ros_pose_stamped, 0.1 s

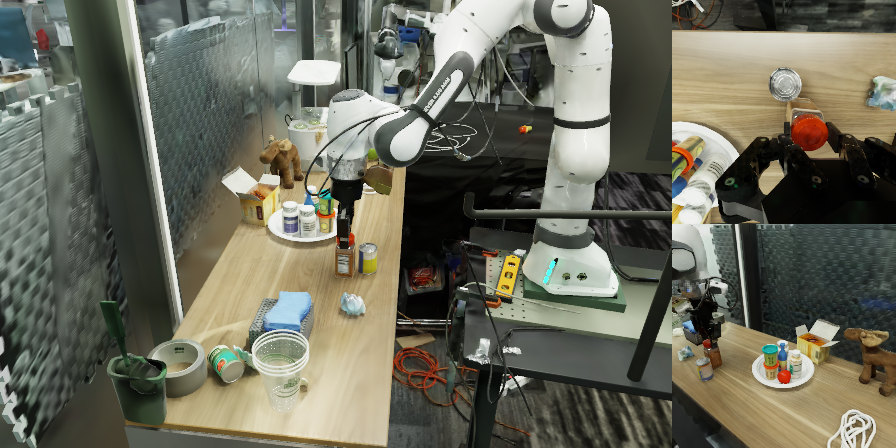R 488 197 98, 0 0 -100, -14 99 0, 44. Camera 201 1320 769, 23 -85 -48, -96 -27 0
pose: {position: {x: 0.4883, y: 0.1972, z: 0.0978}, orientation: {x: -0.071, y: 0.997, z: 0.002, w: 0.001}}
gripper: {position: 0.0438}

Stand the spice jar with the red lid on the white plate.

pose: {position: {x: 0.4877, y: 0.1991, z: 0.0998}, orientation: {x: -0.073, y: 0.997, z: 0.003, w: 0.001}}
gripper: {position: 0.0034}
